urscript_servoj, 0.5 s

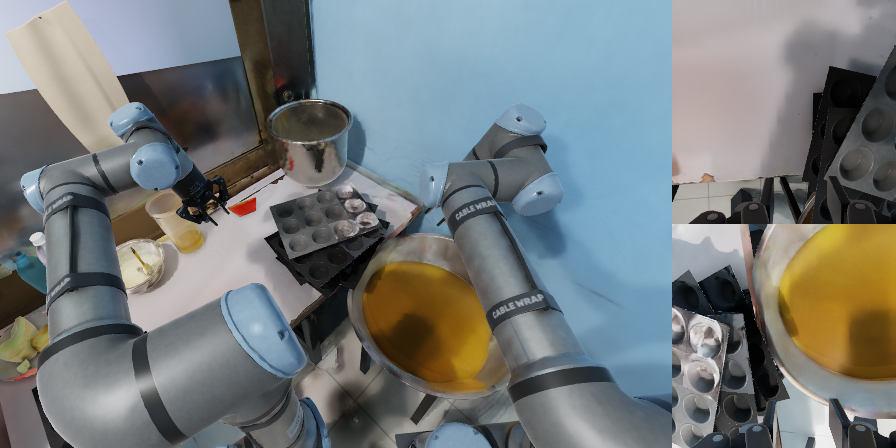R joints -91 -83 -97 -79 105 55, 485 -290 362, 19 26 -95, -79 -54 -30, 40. L joints -63 -94 -82 -96 75 -17, 547 270 360, 8 -25 -97, 69 -69 23, 40. Camera -61 -4 952, 68 -4 -73, -8 -100 -3
servoj([-1.5825, -1.4424, -1.6965, -1.3828, 1.8389, 0.9635]) # right
rq_move(138) # right
servoj([-1.1081, -1.6357, -1.4394, -1.6754, 1.3103, -0.3003]) # left
rq_move(139) # left

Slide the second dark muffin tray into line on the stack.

servoj([-1.6318, -1.5332, -1.6561, -1.3746, 1.9364, 1.1235]) # right
servoj([-1.1199, -1.7786, -1.3069, -1.7626, 1.2513, -0.4585]) # left
rq_move(138) # left
